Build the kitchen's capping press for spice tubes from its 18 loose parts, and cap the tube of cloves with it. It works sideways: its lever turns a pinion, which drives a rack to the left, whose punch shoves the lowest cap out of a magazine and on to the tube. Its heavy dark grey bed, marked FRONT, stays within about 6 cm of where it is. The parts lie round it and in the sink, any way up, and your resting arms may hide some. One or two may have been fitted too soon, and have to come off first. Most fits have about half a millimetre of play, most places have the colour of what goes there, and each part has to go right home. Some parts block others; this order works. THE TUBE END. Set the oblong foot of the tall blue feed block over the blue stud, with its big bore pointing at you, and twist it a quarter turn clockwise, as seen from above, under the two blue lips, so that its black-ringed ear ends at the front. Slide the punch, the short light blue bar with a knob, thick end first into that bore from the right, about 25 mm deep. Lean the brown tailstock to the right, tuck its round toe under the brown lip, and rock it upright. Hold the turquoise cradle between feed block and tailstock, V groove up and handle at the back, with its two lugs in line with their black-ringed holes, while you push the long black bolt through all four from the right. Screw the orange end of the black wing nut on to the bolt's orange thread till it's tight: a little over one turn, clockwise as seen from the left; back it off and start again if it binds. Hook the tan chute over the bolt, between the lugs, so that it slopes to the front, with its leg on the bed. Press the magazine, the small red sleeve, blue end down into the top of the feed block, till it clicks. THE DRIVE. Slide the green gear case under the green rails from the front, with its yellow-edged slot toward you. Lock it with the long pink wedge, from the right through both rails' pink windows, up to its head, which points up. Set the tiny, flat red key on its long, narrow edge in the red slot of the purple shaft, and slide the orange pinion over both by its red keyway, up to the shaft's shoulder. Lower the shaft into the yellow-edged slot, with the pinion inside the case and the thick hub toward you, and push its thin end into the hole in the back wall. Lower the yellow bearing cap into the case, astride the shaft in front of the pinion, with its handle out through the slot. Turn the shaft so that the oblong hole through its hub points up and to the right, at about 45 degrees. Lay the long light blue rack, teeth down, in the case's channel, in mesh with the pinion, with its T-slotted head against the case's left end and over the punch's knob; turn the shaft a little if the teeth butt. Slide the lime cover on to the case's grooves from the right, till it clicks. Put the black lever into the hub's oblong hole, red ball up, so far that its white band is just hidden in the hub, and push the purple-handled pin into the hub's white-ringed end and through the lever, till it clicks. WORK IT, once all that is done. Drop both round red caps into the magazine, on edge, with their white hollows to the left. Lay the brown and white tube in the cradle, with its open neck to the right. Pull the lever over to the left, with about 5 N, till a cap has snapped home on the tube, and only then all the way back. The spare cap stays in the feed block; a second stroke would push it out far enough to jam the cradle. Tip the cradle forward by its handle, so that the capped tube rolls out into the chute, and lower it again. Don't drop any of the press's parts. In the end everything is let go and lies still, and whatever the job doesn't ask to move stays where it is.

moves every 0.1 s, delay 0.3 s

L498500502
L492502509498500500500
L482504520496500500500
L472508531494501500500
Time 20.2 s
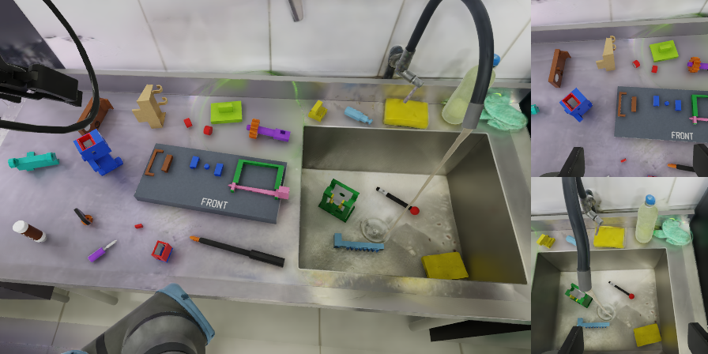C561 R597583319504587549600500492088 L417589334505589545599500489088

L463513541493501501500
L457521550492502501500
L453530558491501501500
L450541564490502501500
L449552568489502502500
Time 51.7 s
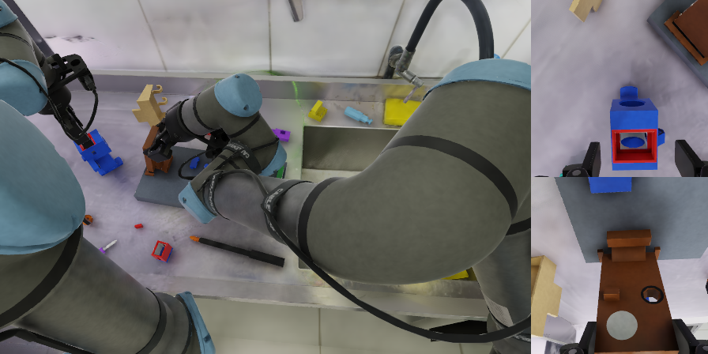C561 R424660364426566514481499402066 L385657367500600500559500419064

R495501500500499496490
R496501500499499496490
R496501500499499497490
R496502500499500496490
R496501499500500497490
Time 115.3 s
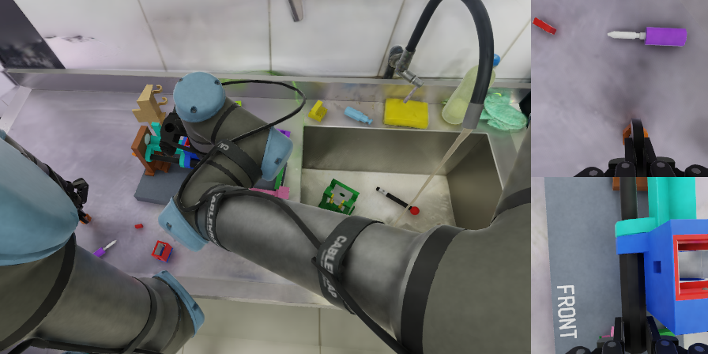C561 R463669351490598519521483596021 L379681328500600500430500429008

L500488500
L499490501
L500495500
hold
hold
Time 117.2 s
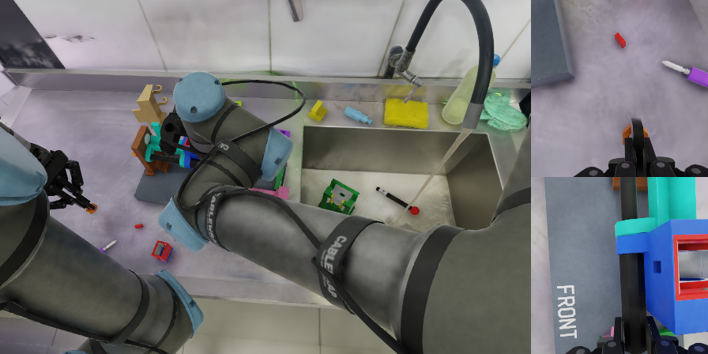C561 R463669351490598519521483596021 L384677334536592484468496405008

L509489516470471484492
L508487516469473485492
L507486517469475486492
L505486517469477488492
L503486517469480489492
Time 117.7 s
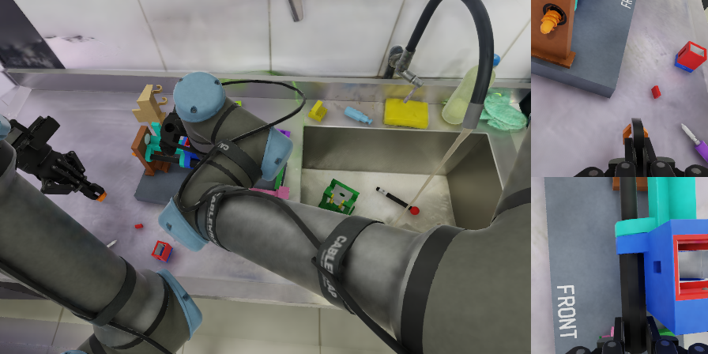C561 R463669351490598519521483596021 L389672341568568473507457410008

L501486515471483491492
L500488514475486492492
L499490512479489494492
L499493509484492495492
L499496506490496497492
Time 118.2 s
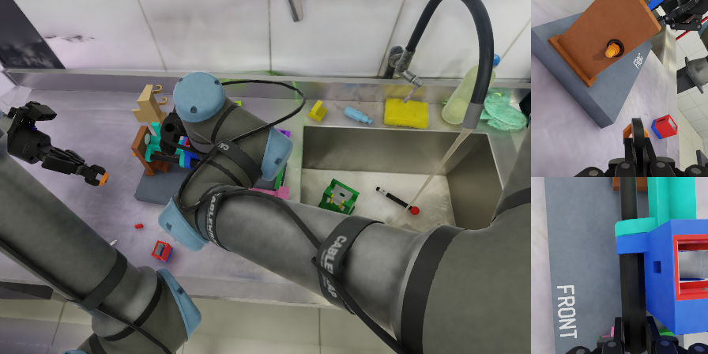C561 R463669351490598519521483596021 L391666348586542471520420444008

L499499503496498498492
hold
hold
hold
hold
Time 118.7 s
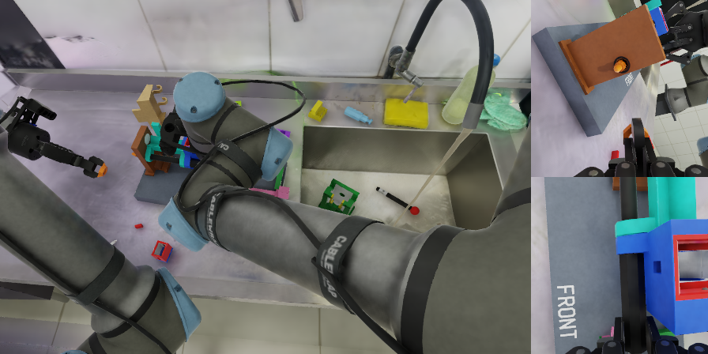C561 R463669351490598519521483596021 L391664350590533472519411458008

L502501503496498499492
L509502510485494496492
L516504519470489493492
L521506527459487490492
L521507529455487489492
L518507527459490490492
L513506519470494493492
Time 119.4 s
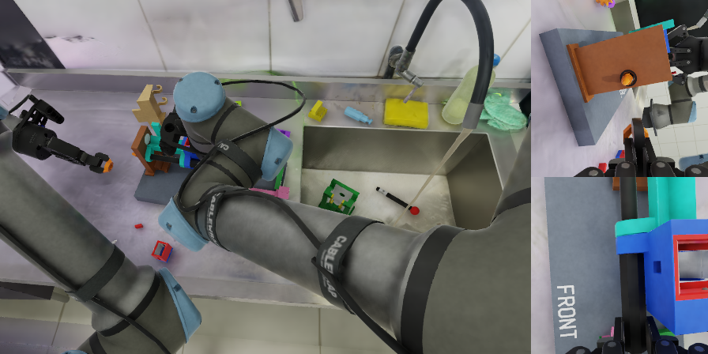C561 R463669351490598519521483596021 L395665356595518475515402489008

L506504510486498497492
L503501503496500499492
hold
hold
hold
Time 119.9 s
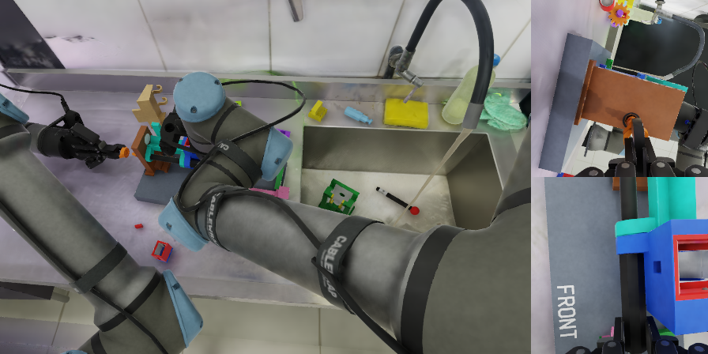C561 R463669351490598519521483596021 L400667363598499480505404529008

hold
L503501499
L505501499
L506501498
L506499499
L505499499
L505499499
L504499499
L504499499
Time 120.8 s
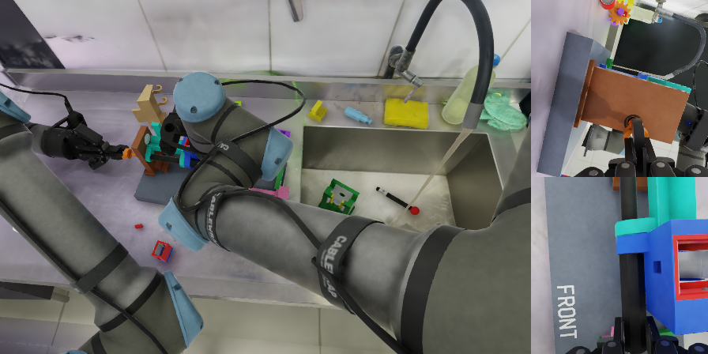C561 R463669351490598519521483596021 L402667363598499480505405529008

L504499500
L504499500
L504499500
L502499499
L502499499
